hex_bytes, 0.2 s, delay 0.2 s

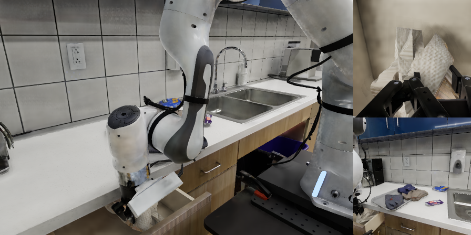R -109 484 552, -1 97 26, -72 18 -67, 44. Camera 397, 0 32 95, 100 0 0

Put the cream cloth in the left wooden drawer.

7C1806831817766800E97
